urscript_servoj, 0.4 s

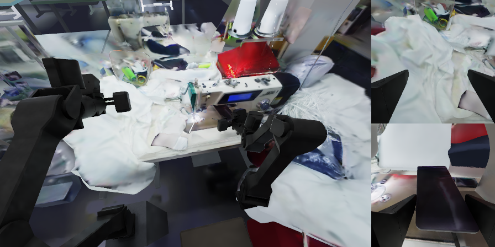R joints -20 104 22 61 -24 -8, 390 -296 53, 94 9 -33, 9 -100 0, 67. L joints -1 71 73 -44 0 0, 354 224 276, 75 -1 -66, -2 -100 0, 86. Camera -33 17 624, 58 -11 -81, -19 -98 0
servoj([-0.3438, 1.8222, 0.3866, 1.0698, -0.4164, -0.1477]) # right
rq_move(57) # right
servoj([-0.0185, 1.2344, 1.2824, -0.7718, -0.0011, -0.0013]) # left
rq_move(0) # left

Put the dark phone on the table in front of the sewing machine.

servoj([-0.3422, 1.8125, 0.3922, 1.0579, -0.4169, -0.1553]) # right
rq_move(177) # right
